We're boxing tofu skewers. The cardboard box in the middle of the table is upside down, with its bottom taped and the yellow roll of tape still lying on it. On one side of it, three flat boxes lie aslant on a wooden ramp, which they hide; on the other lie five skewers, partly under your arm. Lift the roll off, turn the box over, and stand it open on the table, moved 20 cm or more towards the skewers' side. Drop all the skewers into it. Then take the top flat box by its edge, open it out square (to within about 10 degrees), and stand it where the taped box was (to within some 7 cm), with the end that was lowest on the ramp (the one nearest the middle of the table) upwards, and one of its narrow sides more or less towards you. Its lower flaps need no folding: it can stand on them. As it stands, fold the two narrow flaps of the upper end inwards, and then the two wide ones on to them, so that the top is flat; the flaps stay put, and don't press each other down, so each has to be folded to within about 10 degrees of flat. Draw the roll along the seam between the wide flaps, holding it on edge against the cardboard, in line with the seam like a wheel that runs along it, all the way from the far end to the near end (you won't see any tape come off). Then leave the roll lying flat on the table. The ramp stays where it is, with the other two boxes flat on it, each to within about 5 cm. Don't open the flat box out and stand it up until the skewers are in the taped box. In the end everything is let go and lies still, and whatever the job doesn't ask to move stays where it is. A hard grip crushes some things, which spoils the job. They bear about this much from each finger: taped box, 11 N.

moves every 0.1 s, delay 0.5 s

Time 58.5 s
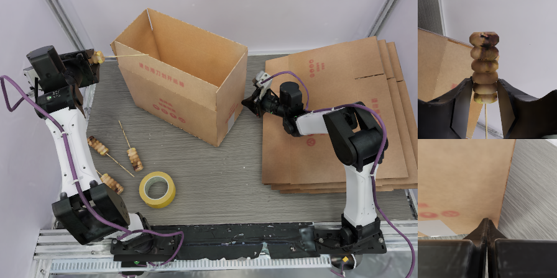C562 R522726408421524557559501581000 L414654397482542589488409540031

R475485516501499502500 L498509503
R474486515 L498509503
R474486515 L498508503
R473485514501500502500 L498508503
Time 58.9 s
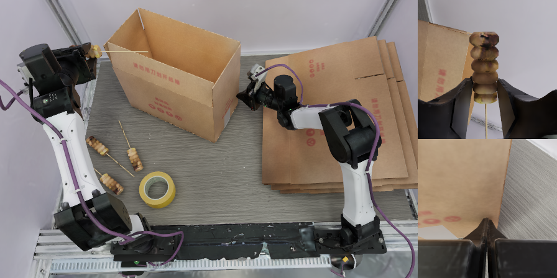C562 R518724414421523557559501581000 L415647395483536592490407535031

R472484513 L499506502
R472485512 L499504500
R472485512501499502500 L500503500
R472487511
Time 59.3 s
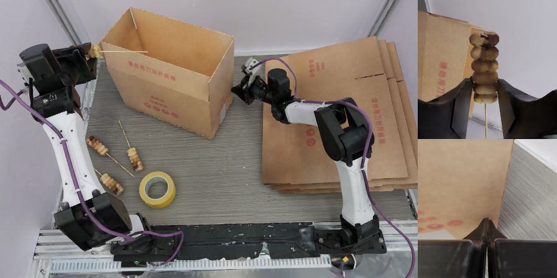C562 R514722419421522558559501581000 L415647395483536592490407535031

R472487511500499502500
R471487510
R470487509500499502500
R470487508 L500498500
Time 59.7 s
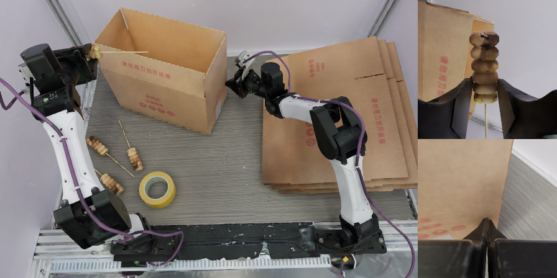C562 R508718423421520558559500581000 L415649396484538591489407536031

R470487507500499502500 L500498500
R469487506
R469488505500499502500 L500498500
R469488505 L500498500
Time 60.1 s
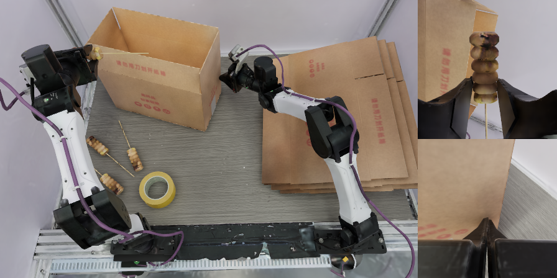C562 R502715429421519558559500581000 L415650396484538591489408537031

R469488503499499502500
R471489502 L500498500
R475492499
R477492498499499501500
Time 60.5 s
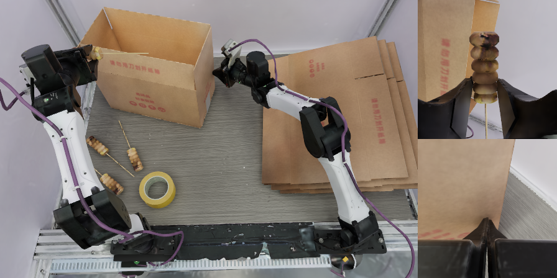C562 R496712432421517558559500581000 L415650396484538591489408537031

R479493497
R479493497
R478493496
R480493495500499502500
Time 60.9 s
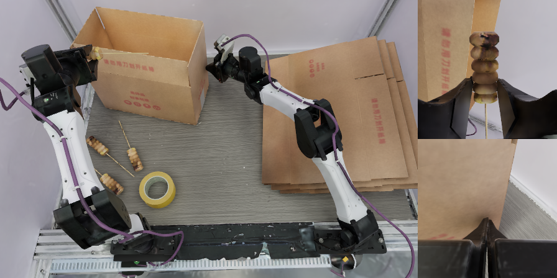C562 R491710436421516559559500580000 L415650396484538591489408537031

R480493495
R481493495
R481493494
R483494493
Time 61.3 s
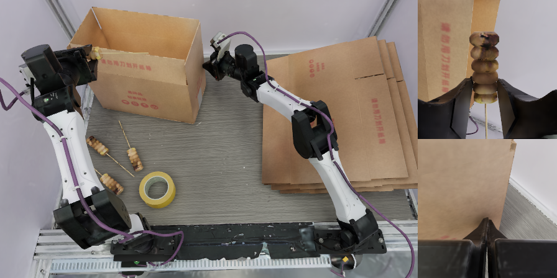C562 R488709437421516559560500580000 L415650396483538591489408537031

R485494492
R485495492
R485494492
R485494492
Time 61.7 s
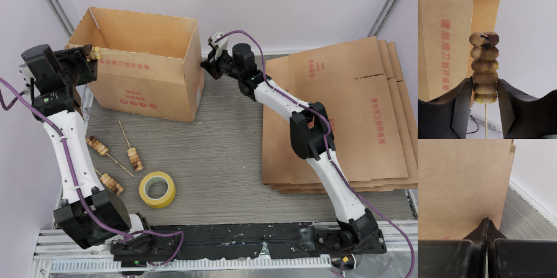C562 R486708438421515560560500580000 L415650396483538591489408537031

R486495492
R490496494
R495498496
hold
hold
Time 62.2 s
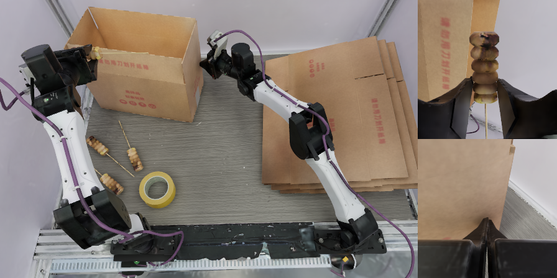C562 R485708438421515560561500580000 L415650396483538591489408537031

hold
R508499495 L501498507500499499490
R515498490 L503498515499498497490
R524498483500501499514 L505496529499496495490
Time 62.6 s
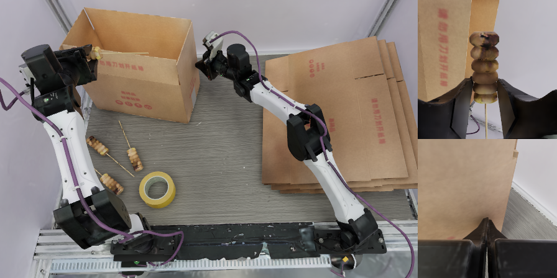C562 R482707436421515559560501580000 L415650396483538591489408537031

R533486480503503499506 L507496541499495492490
R534459487510505502505 L505501542497494490490
R533439494517509502500 L503505542496493490490
R525433505519509504505 L499506527496493492490
R527446506519513500506 L500506529497493492490
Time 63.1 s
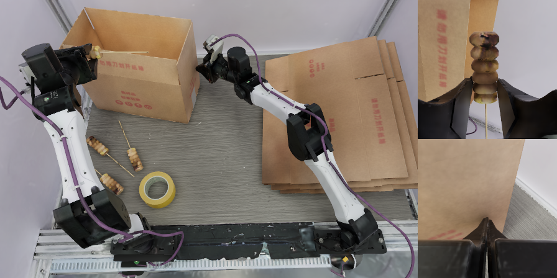C562 R483714433420519557559503581000 L415649397483538591490407536031

R527460506517515498505 L500507527496494492490
R531475499515519493506 L499509537497495493490
R530477496515521491506 L499515543496496494490
R526470498515519492505 L498519535495496495490
